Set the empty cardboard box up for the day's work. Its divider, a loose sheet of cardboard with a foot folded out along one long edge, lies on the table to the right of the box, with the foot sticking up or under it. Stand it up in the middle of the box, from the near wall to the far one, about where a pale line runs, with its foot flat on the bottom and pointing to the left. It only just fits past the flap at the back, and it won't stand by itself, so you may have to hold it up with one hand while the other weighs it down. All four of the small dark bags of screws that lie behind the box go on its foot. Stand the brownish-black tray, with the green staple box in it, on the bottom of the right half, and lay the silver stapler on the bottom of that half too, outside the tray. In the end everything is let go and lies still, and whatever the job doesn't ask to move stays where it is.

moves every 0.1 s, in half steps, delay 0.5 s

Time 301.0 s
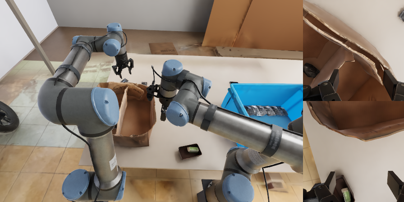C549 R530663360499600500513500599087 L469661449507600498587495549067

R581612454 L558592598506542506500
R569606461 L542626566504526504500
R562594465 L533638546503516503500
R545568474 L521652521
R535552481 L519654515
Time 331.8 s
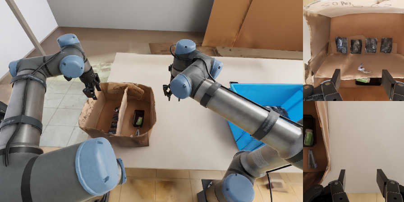C549 R539651381500600500600500497049 L433651389512599498510501600062

hold
hold
hold
hold
hold
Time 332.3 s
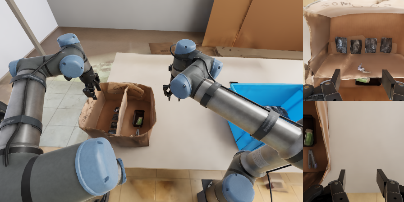C549 R539651381500600500600500497049 L433651389511599498510500600062

hold
hold
hold
hold
hold
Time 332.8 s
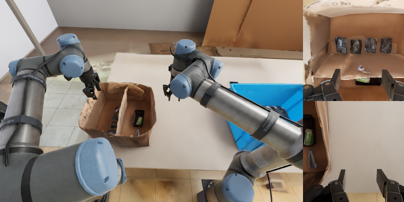C549 R539651381500600500600500497049 L433651389511599498510500600062

done
